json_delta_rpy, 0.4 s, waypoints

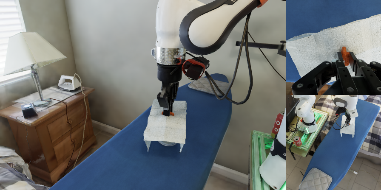R 377 70 113, 0 -1 -100, -1 100 -1, 19. Camera 192 590 429, 43 -80 -43, -88 -47 -1

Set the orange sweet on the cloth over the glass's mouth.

{"arm": {"position": {"x": 1.2, "y": 0.2, "z": 1.3}, "rotation": {"roll": 0.4, "pitch": 0.2, "yaw": 0.0}, "grip": 0.00}}
